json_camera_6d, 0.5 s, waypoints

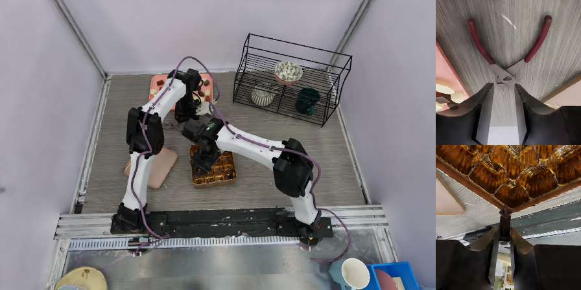R -72 100 880, -16 49 86, 79 58 -18, 14. L -158 -116 1043, 1 45 89, -3 89 -45, 27. Camera 939, -1 -45 -89
{"right": {"position": [-0.072, 0.100, 0.880], "rotation": [0.585, -0.651, 0.484, 0.795, 0.579, -0.181], "gripper": 0.014}, "left": {"position": [-0.158, -0.116, 1.043], "rotation": [1.000, 0.023, -0.019, -0.029, 0.893, -0.448], "gripper": 0.027}}

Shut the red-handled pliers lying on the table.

{"right": {"position": [-0.076, 0.109, 0.898], "rotation": [0.583, -0.655, 0.481, 0.804, 0.549, -0.226], "gripper": 0.000}, "left": {"position": [-0.160, -0.105, 1.055], "rotation": [1.000, 0.024, -0.019, -0.030, 0.891, -0.452], "gripper": 0.088}}
